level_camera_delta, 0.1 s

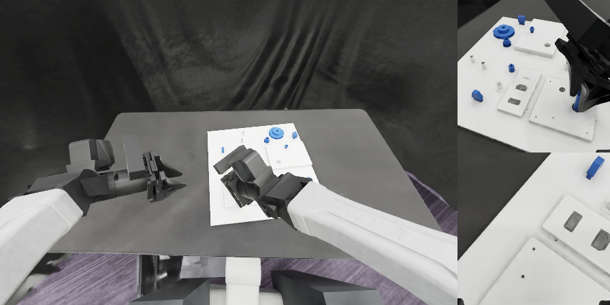R 18 506 172, -40 80 44, 75 1 66, 32. L -153 417 180, 81 43 41, 45 0 -89, 35. Camera 547, -3 84 54, 100 4 0

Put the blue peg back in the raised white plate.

R501501499499500499498 L500500500500500500501
